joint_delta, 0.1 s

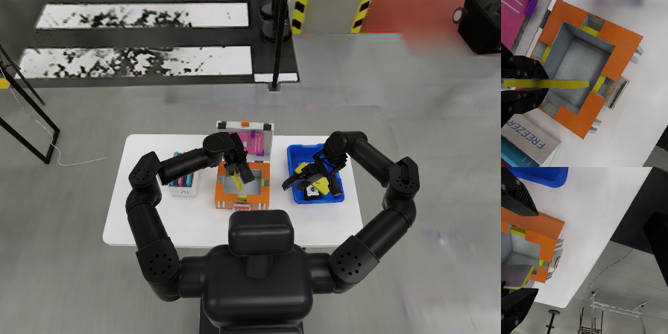R joints -92 -53 99 -81 63 -74 -18, 384 -163 215, -22 66 -72, -28 66 69, 101. L joints -83 28 -90 -88 -19 -3 -84, 491 61 189, 11 6 -99, -41 91 0, 13. Camera -129 30 1339, 49 -3 -87, -3 -100 2

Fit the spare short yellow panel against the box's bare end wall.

R499500501500500501500499 L504496497509495494507487
